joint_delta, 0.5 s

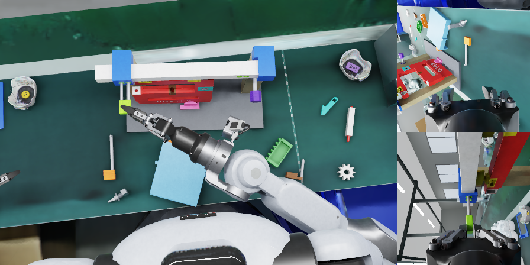R joints -64 60 -12 131 112 -3 13, 352 130 304, 56 83 -1, -1 0 -100, 12. L joints 72 28 34 -95 58 -6 -69, 252 427 179, 41 -71 -56, 0 62 -79, 56. Camera 120 -3 1273, 17 -2 -99, -11 -99 0

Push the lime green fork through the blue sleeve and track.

R514504508486514493502488 L500500500500500500500501
